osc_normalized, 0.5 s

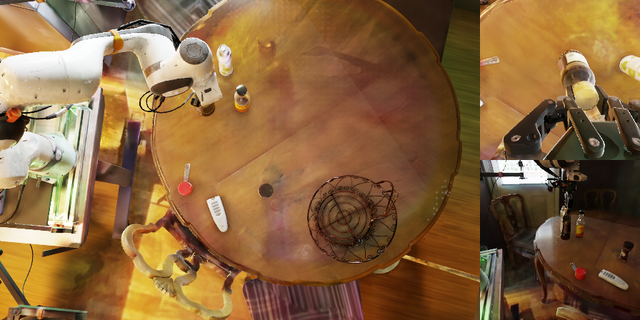R 525 238 229, -3 -1 -100, 25 97 -2, 34. Camera 676 -109 1444, -1 12 -99, 100 9 0

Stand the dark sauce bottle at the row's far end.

[-0.138, 0.146, -0.124, 0.003, 0.000, -0.002, 1.00]
